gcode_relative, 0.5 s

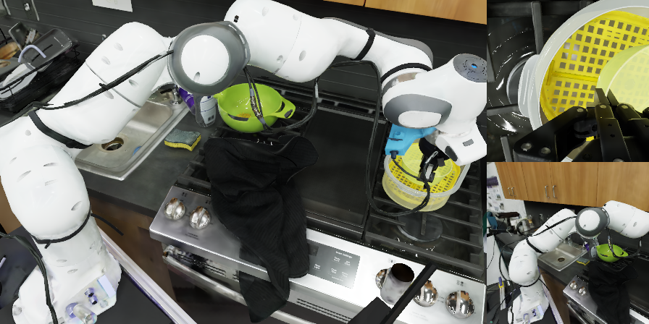R 656 -450 165, 24 7 -97, 93 25 25, 4. Camera -135 -565 816, 56 49 -67, 65 -76 0

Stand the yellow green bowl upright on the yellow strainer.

G91 G1 X0.5 Y0.6 Z-0.1 A-0.2 B-0.1 C0.1 S31.9
